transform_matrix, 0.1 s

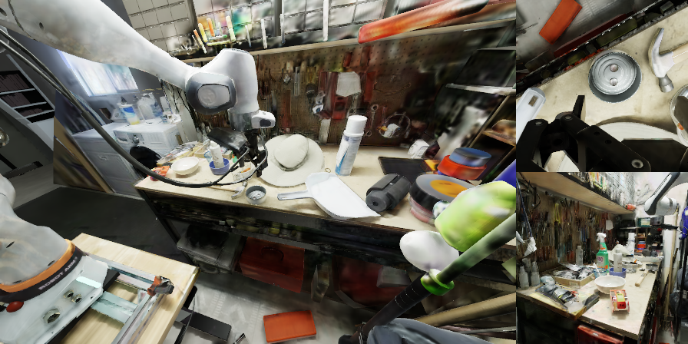R 399 -440 140, 2 2 -100, 48 88 3, 88. Camera -24 -616 449, 78 27 -57, 28 -96 -8
matrix: -0.879 0.476 0.024 0.399 0.477 0.879 0.022 -0.440 -0.010 0.031 -0.999 0.140; gripper: 0.088

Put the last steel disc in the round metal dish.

matrix: -0.871 0.492 -0.005 0.403 0.492 0.871 0.003 -0.443 0.006 0.001 -1.000 0.135; gripper: 0.087
